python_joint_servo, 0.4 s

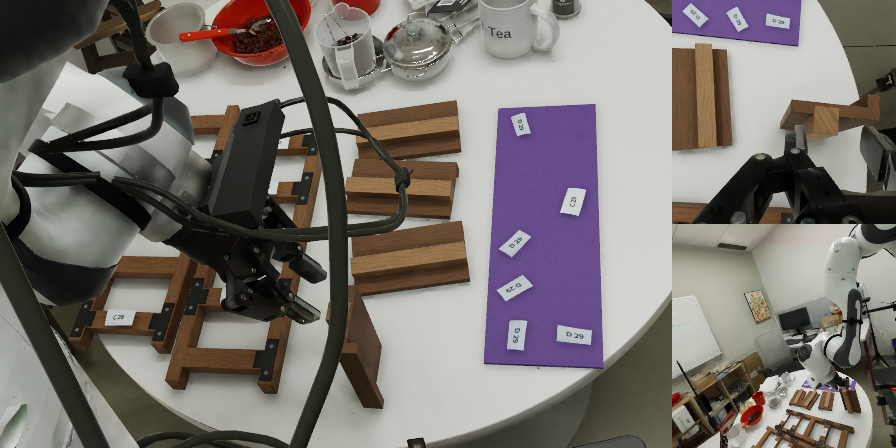R joints -16 9 20 -148 -42 132 -37, 366 -52 172, -21 -47 -86, -96 25 10, 46. Camera -84 -175 853, 61 10 -79, -15 -96 -23
arm.servo_j([-0.276, 0.160, 0.349, -2.576, -0.732, 2.298, -0.647])
arm.gripper.move(0.046)

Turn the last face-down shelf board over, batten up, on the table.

arm.servo_j([-0.081, 0.428, 0.340, -2.372, -0.910, 1.970, -0.249])
